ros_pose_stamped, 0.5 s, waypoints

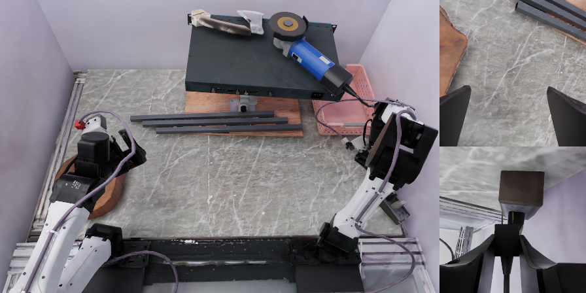R 195 -509 79, -41 -16 -90, 50 -86 -7, 26. L 226 256 191, 80 -6 -60, 22 -90 39, 88. Camera -210 21 958, 52 -2 -85, -2 -100 2
right_pose: {position: {x: 0.1945, y: -0.5094, z: 0.0790}, orientation: {x: 0.940, y: 0.259, z: -0.222, w: 0.024}}
right_gripper: {position: 0.0256}
left_pose: {position: {x: 0.2262, y: 0.2565, z: 0.1911}, orientation: {x: 0.873, y: 0.189, z: 0.431, w: 0.127}}
left_gripper: {position: 0.0884}

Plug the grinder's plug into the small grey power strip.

right_pose: {position: {x: 0.1959, y: -0.5177, z: 0.0798}, orientation: {x: 0.941, y: 0.248, z: -0.224, w: 0.050}}
right_gripper: {position: 0.0000}
left_pose: {position: {x: 0.2264, y: 0.2564, z: 0.1913}, orientation: {x: 0.873, y: 0.189, z: 0.432, w: 0.128}}
